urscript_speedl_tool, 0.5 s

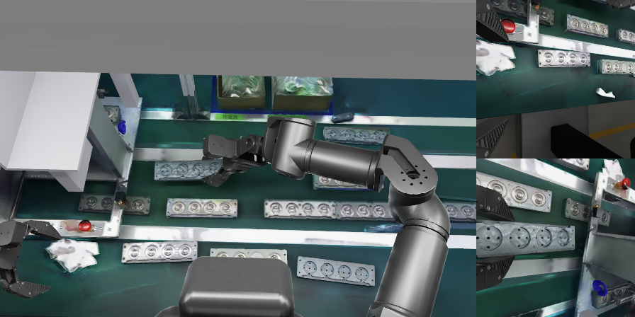R -94 1062 496, -58 80 11, -2 -15 99, 54. L -430 986 213, 50 87 -2, -4 0 -100, 108. Camera 1155, -1 90 45, 100 1 0

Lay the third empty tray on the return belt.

speedl(in_tool([-0.123, 0.232, -0.003, -0.15, 0.10, -0.06]), a=5) # right
rq_move(161) # right
speedl(in_tool([0.000, 0.000, 0.000, 0.00, 0.00, 0.00]), a=5) # left
rq_move(0) # left
